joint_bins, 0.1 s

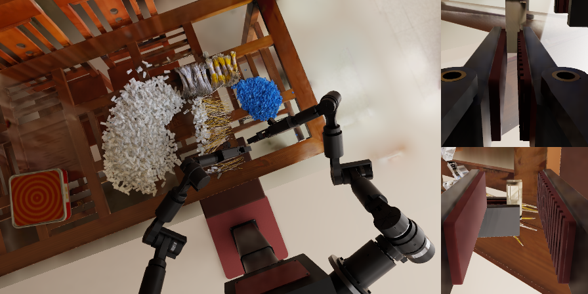R joints -69 84 124 -95 60 113 18, 486 -153 101, -1 70 -71, 0 -71 -70, 30. L joints 32 102 -70 -67 -48 73 -57, 458 -117 79, -1 -70 -71, 0 -71 70, 6. Camera 376 44 1375, 10 -4 -99, -34 -94 0

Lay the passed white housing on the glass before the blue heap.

128 130 126 129 126 125 127 75 128 128 128 128 128 128 128 0
